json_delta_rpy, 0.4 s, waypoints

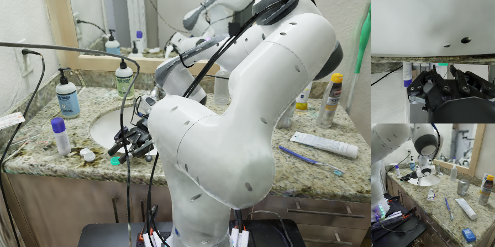R 317 225 20, -67 68 -31, -72 -70 1, 51. Camera -402 46 577, 85 -3 -53, -3 -100 0

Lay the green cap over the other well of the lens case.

{"arm": {"position": {"x": 0.1, "y": 1.1, "z": 17.0}, "rotation": {"roll": -4.2, "pitch": -3.8, "yaw": -5.1}}}
